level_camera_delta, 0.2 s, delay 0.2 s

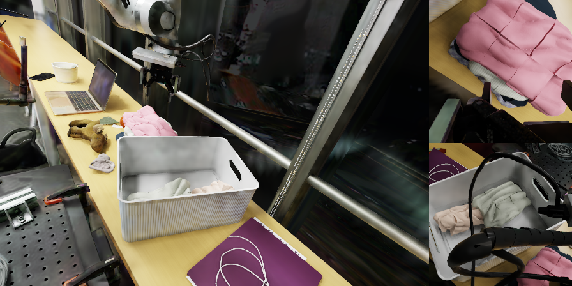R -153 305 794, -1 100 -1, -99 -1 17, 79. Camera 548, 11 49 86, 98 -21 0

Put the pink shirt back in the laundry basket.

R480561530504489498501
